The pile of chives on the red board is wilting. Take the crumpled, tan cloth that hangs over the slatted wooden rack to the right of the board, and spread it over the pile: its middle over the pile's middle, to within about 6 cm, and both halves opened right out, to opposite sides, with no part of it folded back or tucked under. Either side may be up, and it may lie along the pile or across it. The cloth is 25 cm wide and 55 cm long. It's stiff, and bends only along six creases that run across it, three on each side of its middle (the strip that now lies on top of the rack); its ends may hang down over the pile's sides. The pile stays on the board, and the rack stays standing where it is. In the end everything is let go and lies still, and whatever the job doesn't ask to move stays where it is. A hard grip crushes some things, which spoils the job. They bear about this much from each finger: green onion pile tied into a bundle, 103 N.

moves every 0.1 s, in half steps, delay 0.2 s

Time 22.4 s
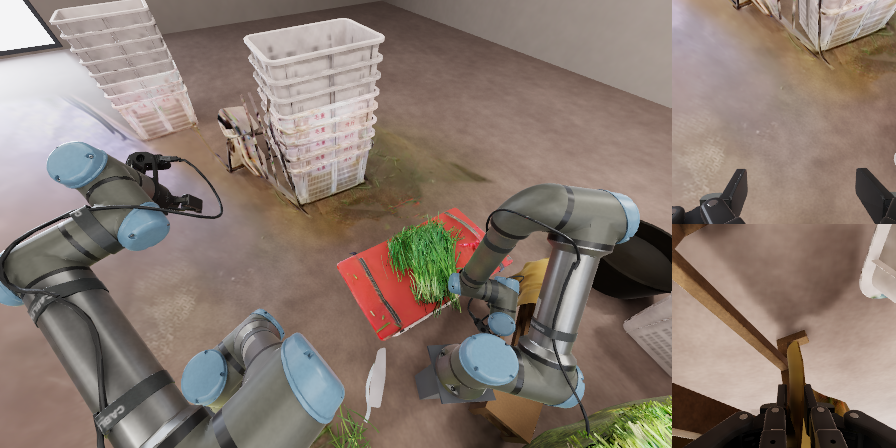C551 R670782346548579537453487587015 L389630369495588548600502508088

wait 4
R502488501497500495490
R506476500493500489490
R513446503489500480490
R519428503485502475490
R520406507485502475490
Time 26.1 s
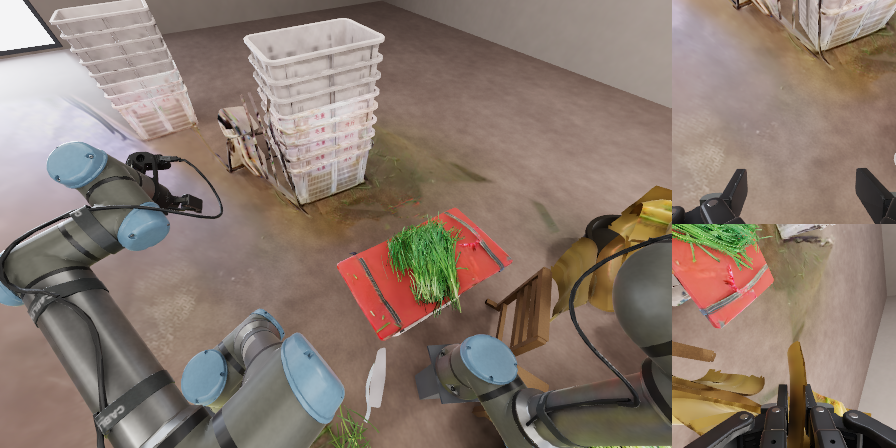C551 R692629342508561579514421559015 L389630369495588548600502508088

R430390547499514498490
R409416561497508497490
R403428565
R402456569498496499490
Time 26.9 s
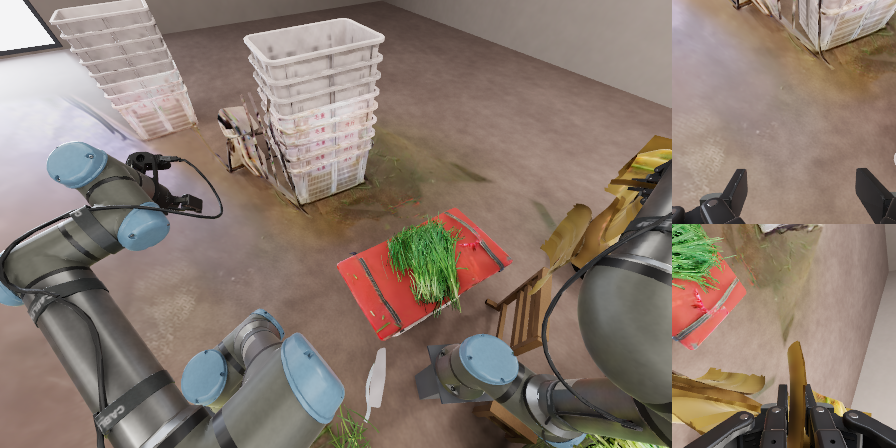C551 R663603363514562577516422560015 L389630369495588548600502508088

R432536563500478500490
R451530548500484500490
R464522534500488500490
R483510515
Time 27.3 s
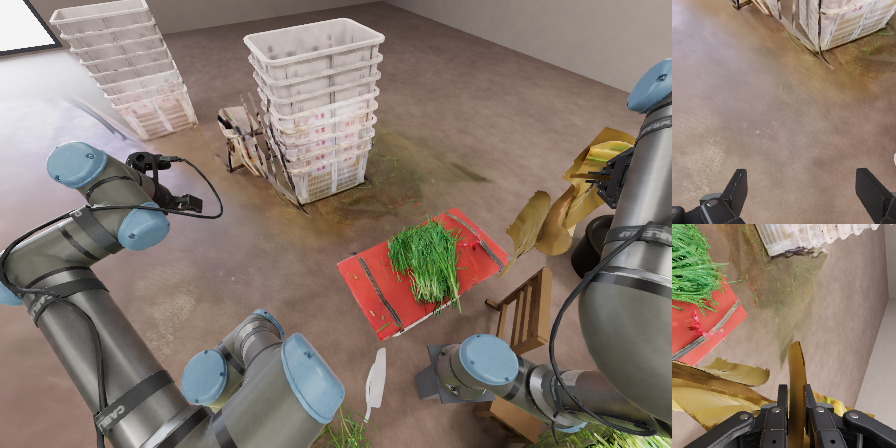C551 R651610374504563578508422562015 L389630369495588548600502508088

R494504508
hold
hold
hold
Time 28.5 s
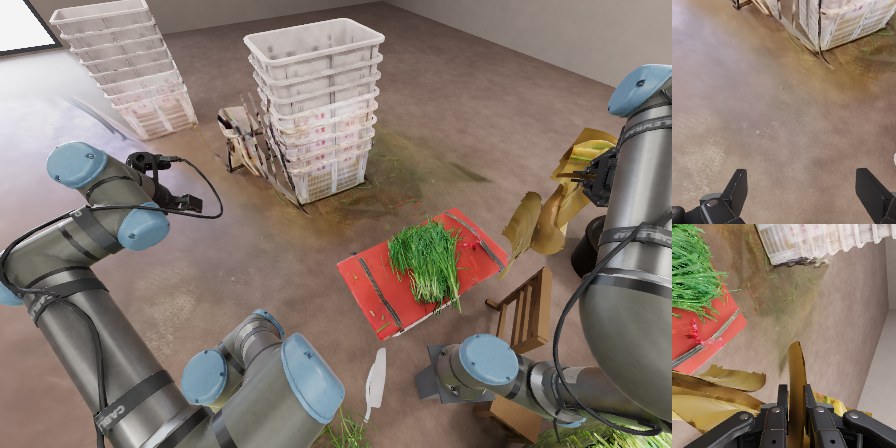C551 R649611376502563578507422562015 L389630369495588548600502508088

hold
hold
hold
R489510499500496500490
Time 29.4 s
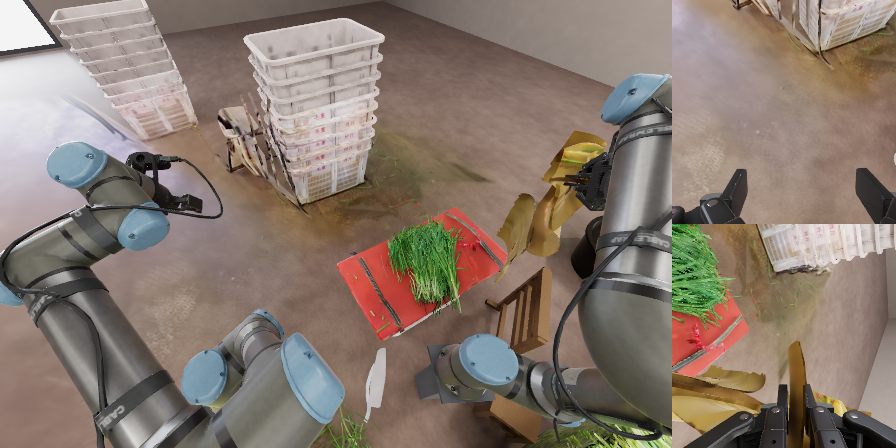C551 R643617376495562578501422562015 L389630369495588548600502508088

R406594498500464500490
R404594496500464500490
R400592495500466500490
R397592494500466500490
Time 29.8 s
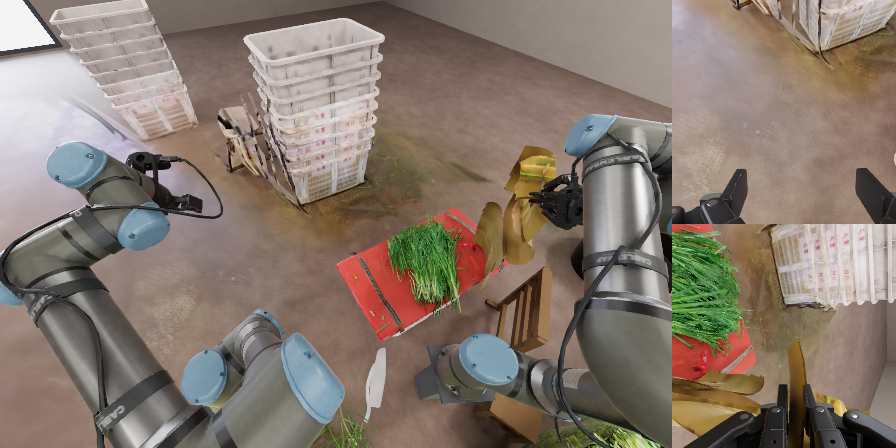C551 R628633376478562576488421561015 L389630369495588548600502508088

R393588493500470500490
R390588492500470500490
R388586490500474500490
R389590488500476500490
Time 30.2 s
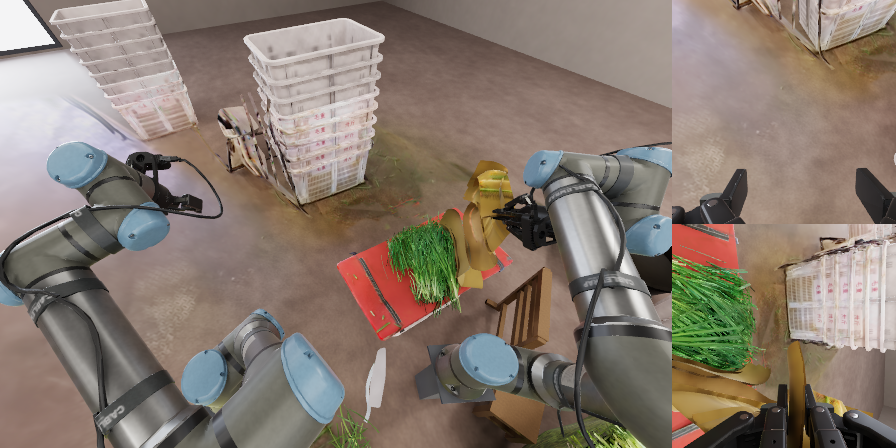C551 R609649375464562570476421557015 L389630369495588548600502508088

R389590488500480500490
R391592487499482498490
R391592487499486498490
R393594487499488498490
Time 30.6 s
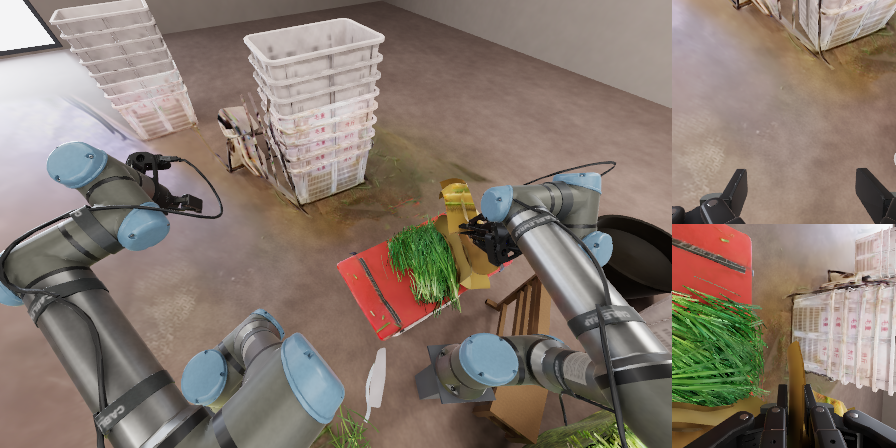C551 R589665373455562565468421553015 L389630369495588548600502508088

R396594488502490499490
R399596487501490498490
R402594491501494498490
R405594492501496496490
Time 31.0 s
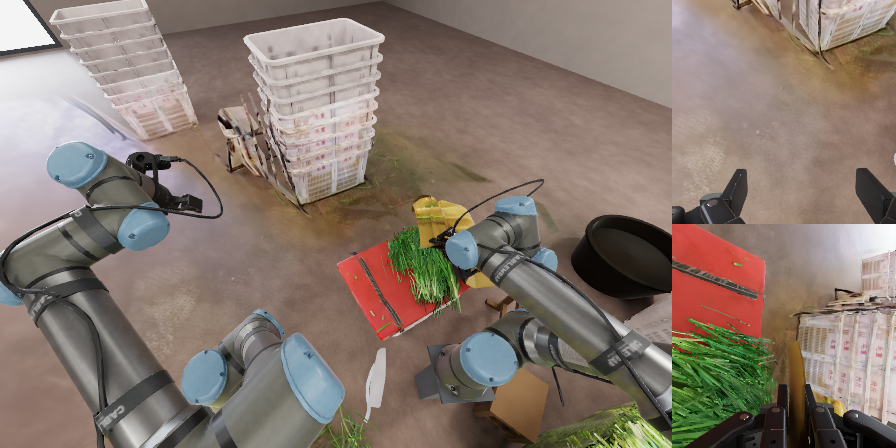C551 R570682372451561562464421550015 L389630369495588548600502508088

R410594495503498495490
R412594496503496495490
R417594499502498493490
R419594499502498493490
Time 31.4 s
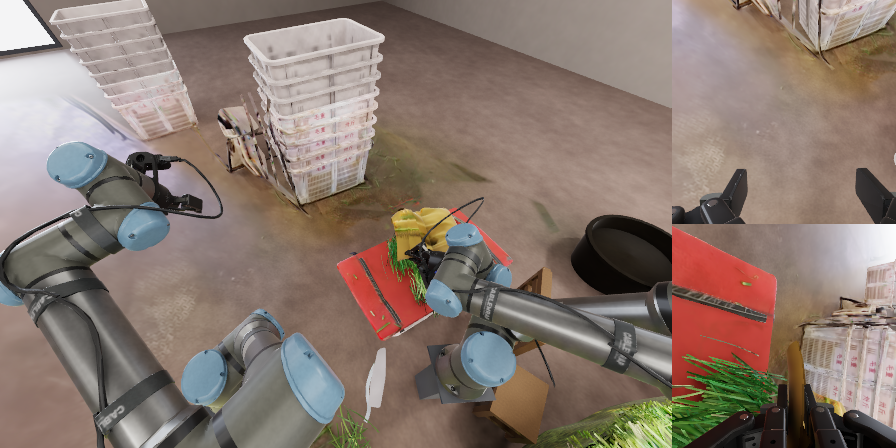C551 R553699371452562562461421548015 L389630369495588548600502508088

R425592499502500493490
R430590500502500493490
R442584499500500494490
R450578499500500494490
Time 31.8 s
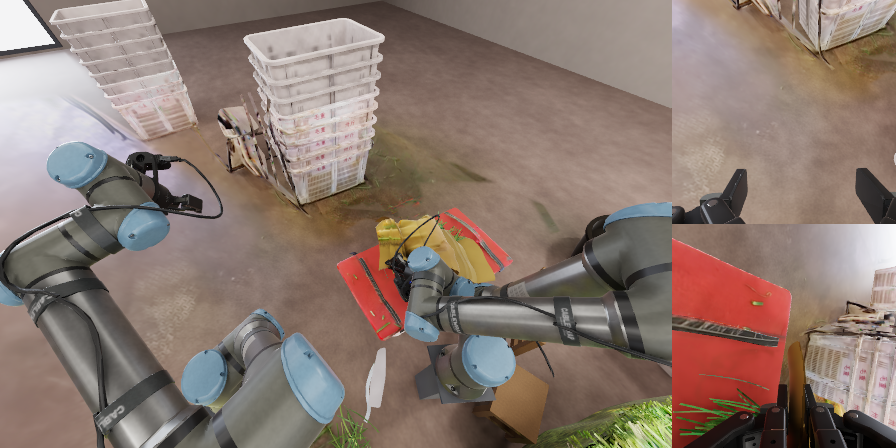C551 R539715371453562563458422546015 L389630369495588548600502508088

R467570498501500496490
R473566499503500495490
R479562499503500495490
R481560499
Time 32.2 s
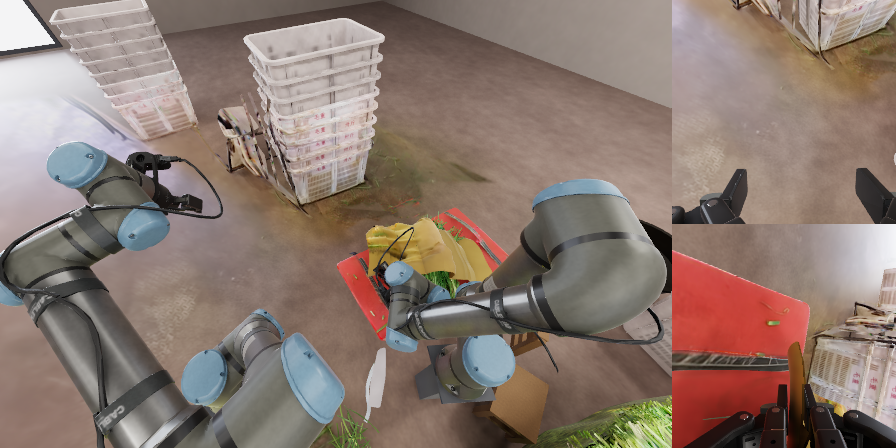C551 R532726371455563563456423546015 L389630369495588548600502508088

R485554500500500494490
R485548498
R489534499
R491524498
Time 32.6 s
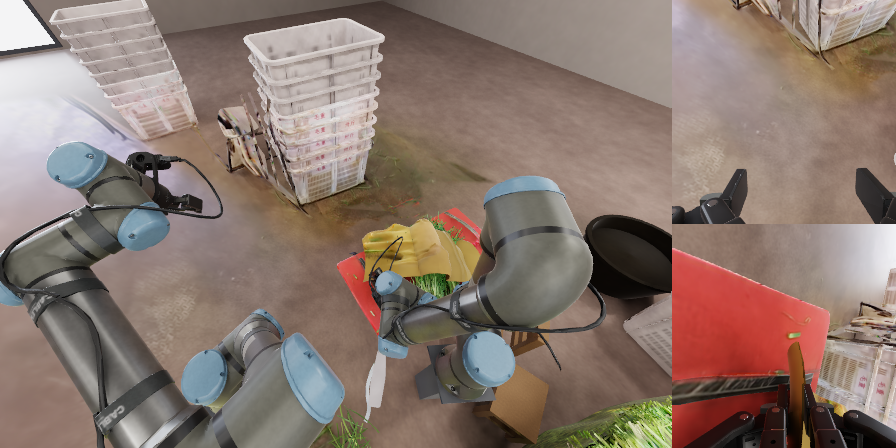C551 R528737371457564564453424545015 L389630369495588548600502508088

R500500500500500500485
R500500500500500500485
R504482499500500500483
R504486499500500500484
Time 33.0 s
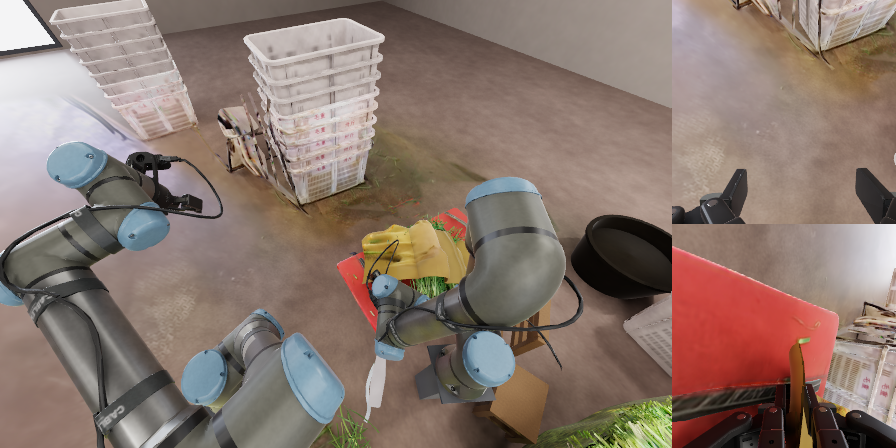C551 R528739371458564564453424545017 L389630369495588548600502508088

R504492499500500500485
hold
hold
hold
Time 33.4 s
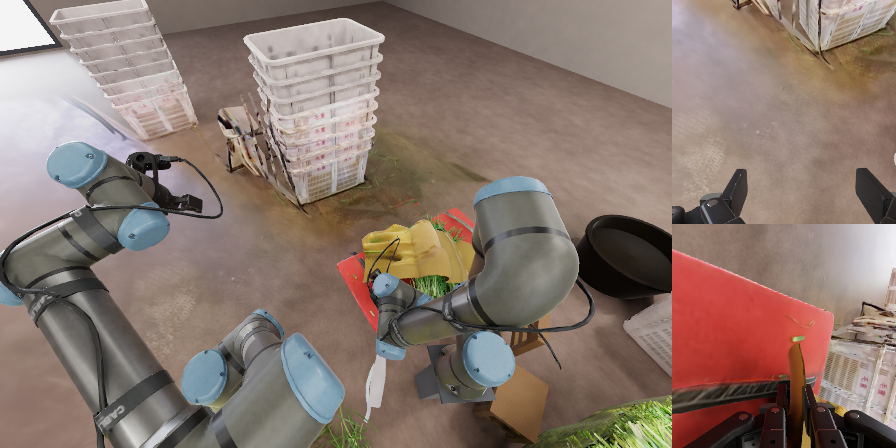C551 R528737371458564564453424545016 L389630369495588548600502508088

R502500499500500500525
R502500499500500500525
R502500499500500500525
R500500500500500500513
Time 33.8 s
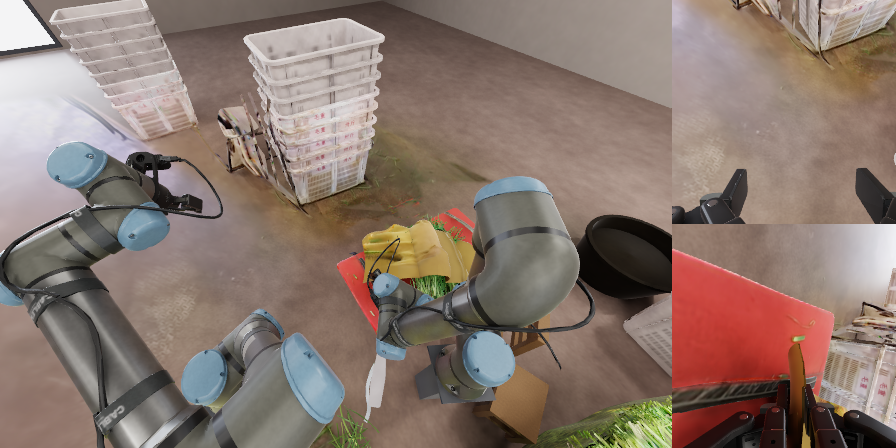C551 R528737371458564564453424545027 L389630369495588548600502508088

hold
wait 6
R500498492
R498494486498500499500
R494486469494500500500
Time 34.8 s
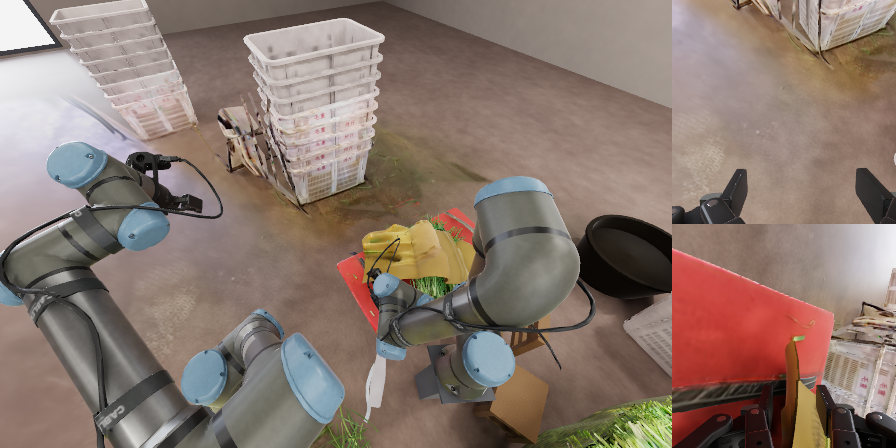C551 R528737371458564564453424545040 L389630369495588548600502508088

R491480457490500501500
R483462442488500501500
R482448441485500500500
R473420443484500500500
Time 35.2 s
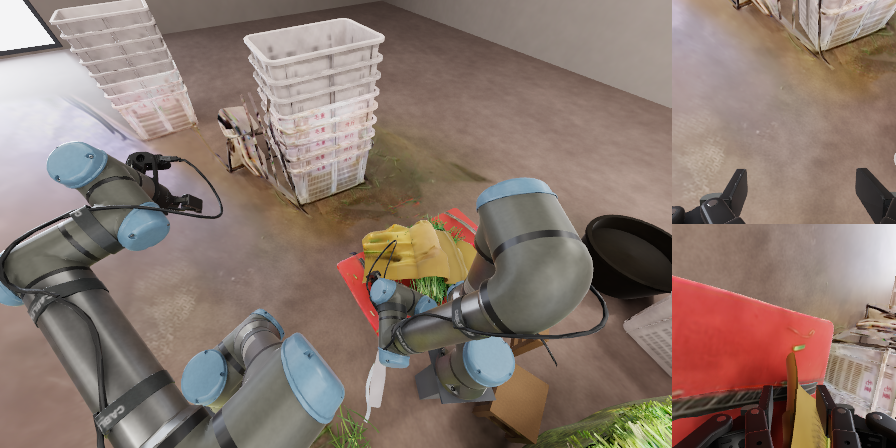C551 R527735365458567561453426548040 L389630369495588548600502508088

R470406450482500503500
R469400461484500502500
R473404468486500502500
R480428478490500501500
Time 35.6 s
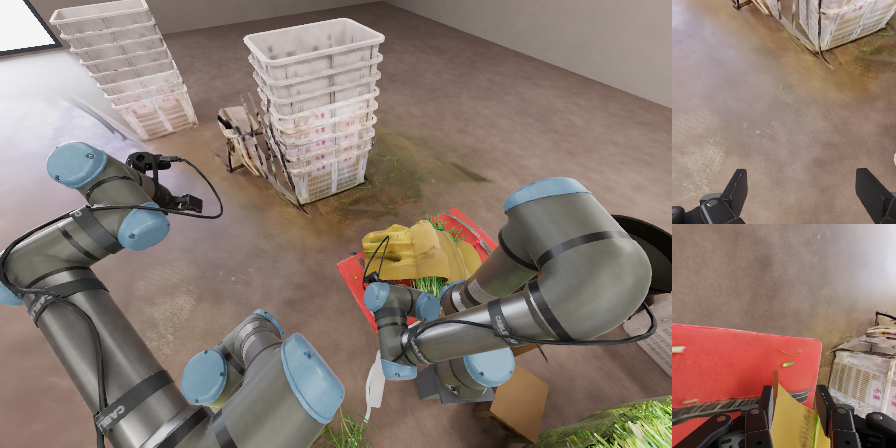C551 R522721355458573554453431555040 L389630369495588548600502508088

R486446485492500500500
R494476493
R497488497
hold
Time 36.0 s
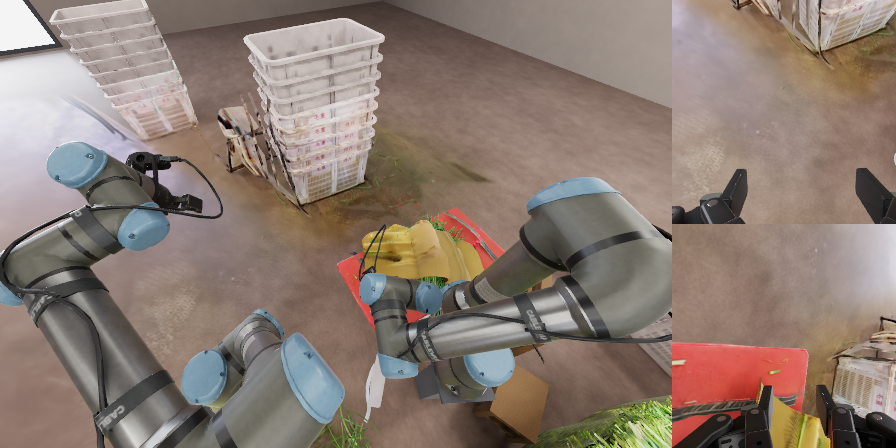C551 R518708351458576549453435560040 L389630369495588548600502508088

hold
hold
hold
hold
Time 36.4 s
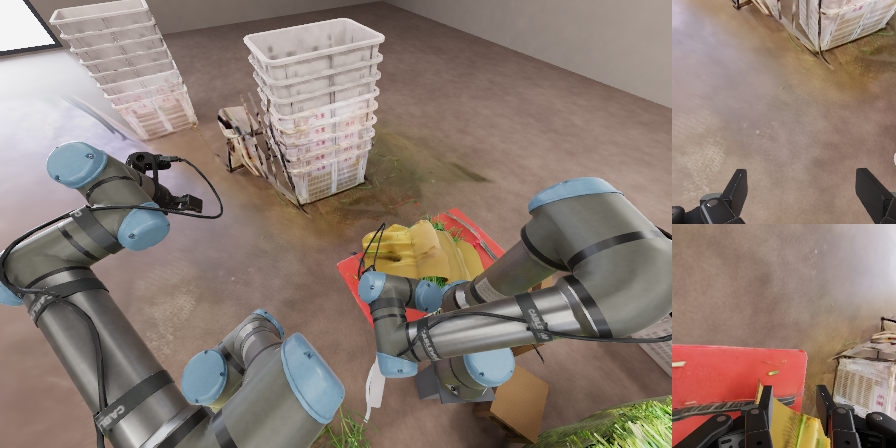C551 R518708351458576549453435560040 L389630369495588548600502508088

hold
hold
hold
hold
